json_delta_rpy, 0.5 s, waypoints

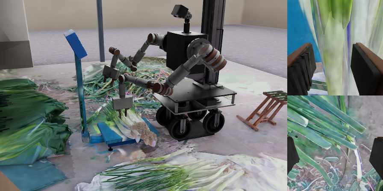R 464 -457 357, 31 -2 -95, 62 -76 22, 72. L 460 18 244, -1 -2 -100, -100 -3 1, 34. Camera 891 1684 1024, -32 -88 -34, -94 34 0

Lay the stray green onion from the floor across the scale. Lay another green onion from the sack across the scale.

{"right": {"position": {"x": 0.0, "y": -0.1, "z": 0.0}, "grip": 0.99}, "left": {"position": {"x": 0.2, "y": -0.3, "z": 18.6}, "rotation": {"roll": -0.1, "pitch": -0.1, "yaw": 0.0}, "grip": 0.46}}
